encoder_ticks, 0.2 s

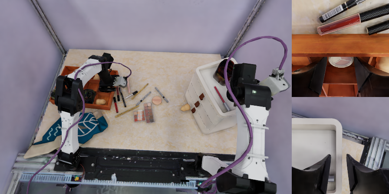R joints -7 67 87 -77 48 50, 214 -443 309, 25 -78 -58, -95 -31 1, 32. L joints -13 130 108 -66 10 81, 436 211 28, -2 -17 -99, -100 8 0, 54. Camera -107 -40 894, 50 1 -87, 4 -100 1
1966,2814,3039,1173,2597,2616,32,1895,3531,3278,1302,2157,2973,54

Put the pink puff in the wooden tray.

1966,2814,3039,1173,2597,2616,32,1895,3518,3333,1215,2153,2955,55
